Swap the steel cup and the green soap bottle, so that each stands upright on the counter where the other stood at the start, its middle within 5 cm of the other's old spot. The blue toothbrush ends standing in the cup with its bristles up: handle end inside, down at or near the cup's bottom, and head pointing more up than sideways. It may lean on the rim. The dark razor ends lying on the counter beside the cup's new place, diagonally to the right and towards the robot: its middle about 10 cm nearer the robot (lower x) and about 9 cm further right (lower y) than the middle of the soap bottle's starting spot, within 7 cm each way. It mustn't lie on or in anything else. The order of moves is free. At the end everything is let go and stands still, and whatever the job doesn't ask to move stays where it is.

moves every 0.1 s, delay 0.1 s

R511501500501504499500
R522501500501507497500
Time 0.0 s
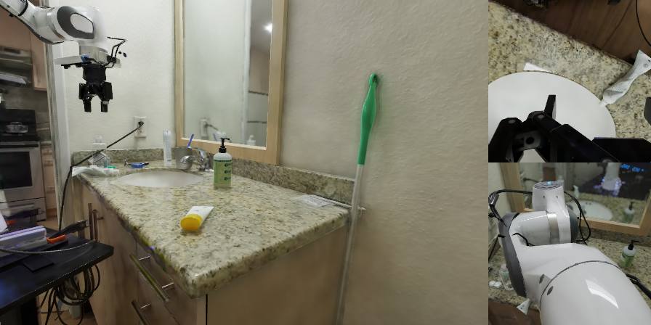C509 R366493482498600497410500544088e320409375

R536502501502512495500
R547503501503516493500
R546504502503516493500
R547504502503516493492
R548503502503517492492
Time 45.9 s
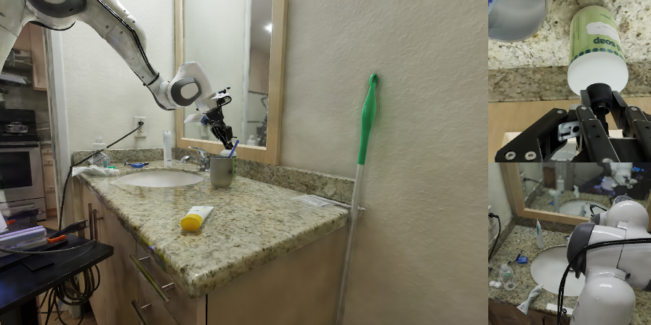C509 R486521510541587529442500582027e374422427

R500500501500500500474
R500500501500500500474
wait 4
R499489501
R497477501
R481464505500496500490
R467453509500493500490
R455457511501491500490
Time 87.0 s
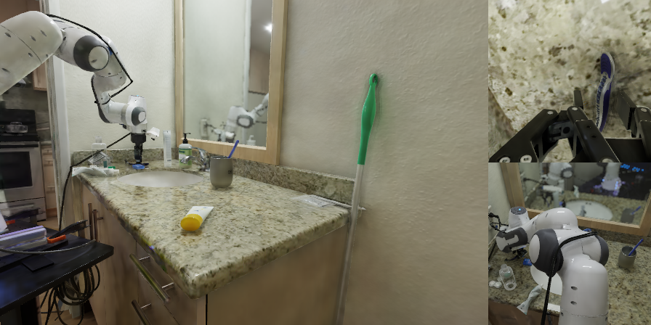C509 R363553580490597523525524406041e366440458

hold
hold
hold
hold
hold
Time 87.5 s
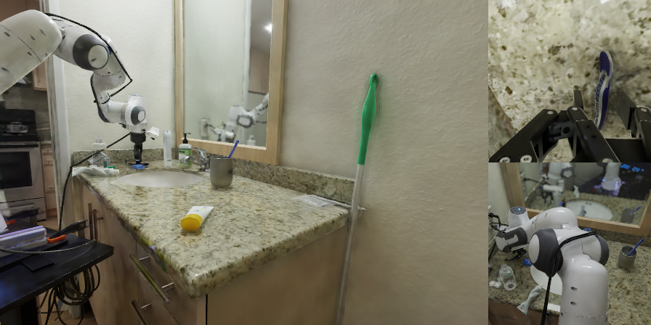C509 R363552580491597522524524406041e366440457

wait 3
R500502501
R500503502
R500505502
R499506502
R499507502
R499508503
R498509503
R498510504
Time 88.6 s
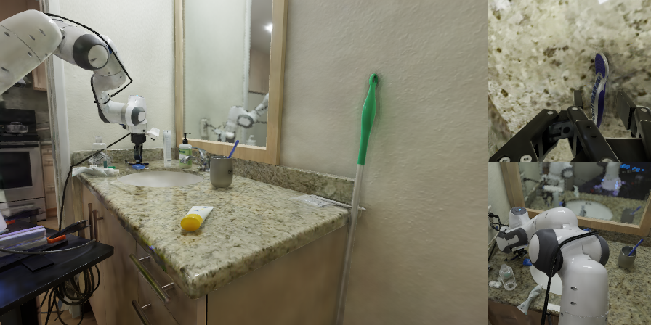C509 R363553579491597522524523406041e366440457

R498510505
R500500500500500500500
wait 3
R500500500500500500484
R500500500500500500484
R500500500500500500484
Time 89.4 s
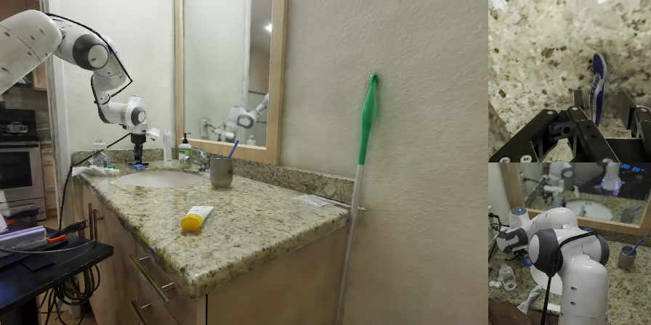C509 R363554579491597521524523406027e366440457

hold
hold
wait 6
R500500500500500500494
R500500500500500500494
R500500500500500500494
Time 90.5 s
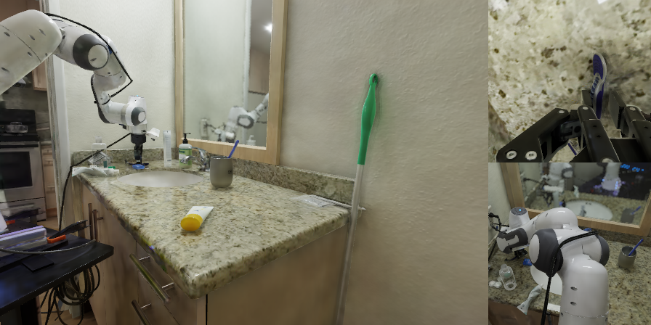C509 R363554579491597521524523406019e366440457

hold
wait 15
R500500500500500500492
R500500500500500500492
R500500500500500500492
hold
